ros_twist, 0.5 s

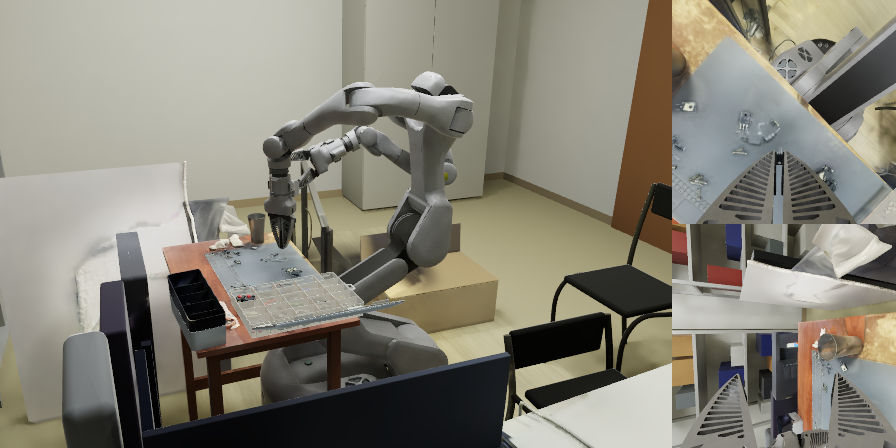R 431 -244 241, 93 1 -38, -38 -3 -93, 119. L 495 -40 66, -1 0 -100, -72 69 0, 8. Camera 949 1755 809, -32 -88 -34, -94 34 0

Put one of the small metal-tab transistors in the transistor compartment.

right_twist: {linear: {x: 0.000, y: 0.000, z: 0.000}, angular: {x: 0.00, y: 0.00, z: 0.00}}
right_gripper: {position: 0.119}
left_twist: {linear: {x: -0.006, y: 0.235, z: 0.014}, angular: {x: 0.00, y: 0.00, z: 0.62}}
left_gripper: {position: 0.001}
